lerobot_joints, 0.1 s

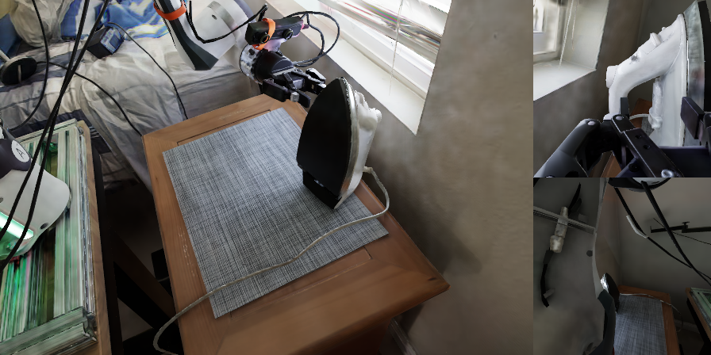R joints 27 60 2 -99 -75 84 -32, 550 1 141, 21 -98 -3, -95 -21 24, 52. Camera 286 -488 538, 17 65 -74, 91 -40 -13
{"j1.pos": 27.1, "j2.pos": 60.0, "j3.pos": 1.7, "j4.pos": -98.8, "j5.pos": -75.5, "j6.pos": 84.4, "j7.pos": -32.3, "grip.pos": 60}

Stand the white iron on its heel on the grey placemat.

{"j1.pos": 26.9, "j2.pos": 60.4, "j3.pos": 1.8, "j4.pos": -98.3, "j5.pos": -75.5, "j6.pos": 84.3, "j7.pos": -32.5, "grip.pos": 60}
